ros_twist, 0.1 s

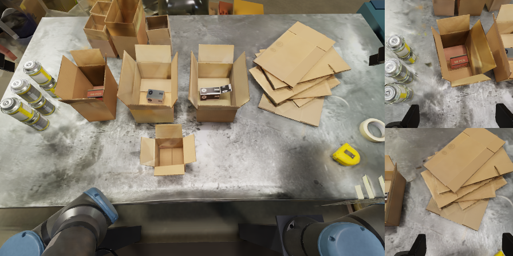R 378 -451 425, 51 -1 -86, -2 -100 0, 87. L 395 427 407, 42 -7 -90, -12 -99 2, 88. Camera 72 -7 749, 43 -2 -90, -2 -100 1

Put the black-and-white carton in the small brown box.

right_twist: {linear: {x: 0.000, y: 0.000, z: 0.000}, angular: {x: 0.00, y: 0.00, z: 0.00}}
right_gripper: {position: 0.087}
left_twist: {linear: {x: 0.233, y: -0.175, z: -0.020}, angular: {x: 0.16, y: 0.29, z: -0.99}}
left_gripper: {position: 0.088}
